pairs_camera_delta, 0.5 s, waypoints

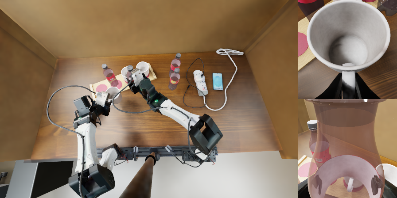R -96 -128 727, -58 -64 51, 79 -58 18, 59. L -243 23 769, 27 -35 89, 94 30 -17, 13. Camera 879, -4 -34 -94

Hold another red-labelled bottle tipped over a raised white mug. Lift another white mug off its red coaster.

R: position x=-24 y=+3 z=-9 rotation rx=+0.1 ry=-1.6 rz=-4.4 grip=-41 | L: position x=+31 y=+5 z=-22 rotation rx=+3.8 ry=+3.3 rz=+5.8 grip=-13
